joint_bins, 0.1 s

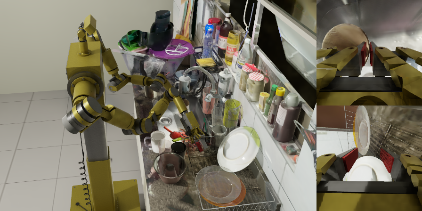R joints -50 113 -149 50 -26 -118 23, 580 -318 270, 34 -75 -58, -21 54 -82, 51. L joints -109 -100 133 -81 22 87 -40, 608 271 117, 50 17 -85, 1 -98 -19, 7. Camera 160 -1614 1462, 11 82 -56, 99 -14 0

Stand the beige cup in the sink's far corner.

128 128 128 128 128 128 128 164 127 128 128 129 128 128 128 0
